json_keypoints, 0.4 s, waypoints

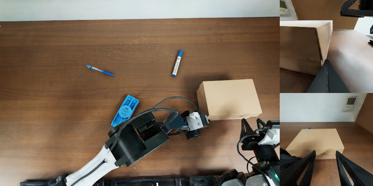R 205 -363 129, 95 -1 -32, -2 -100 -1, 50. L 232 -246 29, 20 -97 -17, -98 -20 2, 0. Camera 70 29 791, 35 -2 -94, -2 -100 1
{"right": {"points": [91.2, -360.8, 166.8, 205.7, -327.4, 129.3, 204.5, -397.7, 128.7]}, "left": {"points": [209.0, -130.1, 49.5, 222.7, -248.0, 29.4, 242.3, -244.0, 29.0]}}

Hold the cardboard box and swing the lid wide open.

{"right": {"points": [91.3, -360.8, 166.7, 205.8, -327.5, 129.1, 204.4, -397.8, 128.5]}, "left": {"points": [222.4, -130.4, 66.9, 233.4, -249.1, 49.8, 253.1, -245.6, 50.0]}}
